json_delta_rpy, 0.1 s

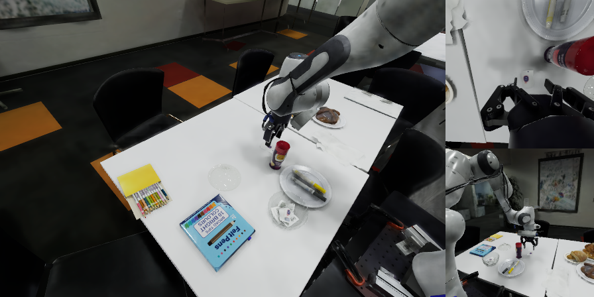R 596 -35 53, -2 -1 -100, -17 98 -1, 75. Camera 248 528 607, 54 -46 -71, -58 -81 8

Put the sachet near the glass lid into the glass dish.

{"arm": {"position": {"x": 0.4, "y": 0.0, "z": 0.0}, "rotation": {"roll": 0.2, "pitch": 0.1, "yaw": -0.2}}}
